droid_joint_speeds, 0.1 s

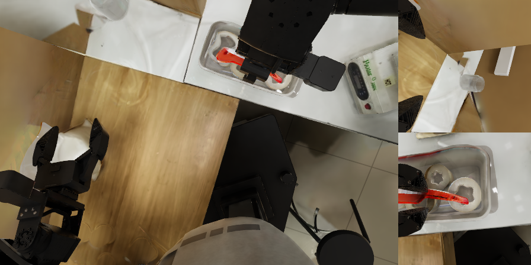R joints -83 -46 98 -103 59 -70 42, 345 -190 74, 0 0 -100, -72 69 0, 25. L joints 24 23 19 -158 62 73 32, 367 221 197, 79 -13 -60, -17 -99 -1, 92. Camera 281 -103 700, -6 15 -99, -35 -93 -12

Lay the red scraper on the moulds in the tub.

[0.02, 0.02, 0.04, 0.01, 0.08, 0.04, -0.07, 1.00, 0.00, 0.00, 0.00, 0.00, 0.00, 0.00, 0.00, 0.00]
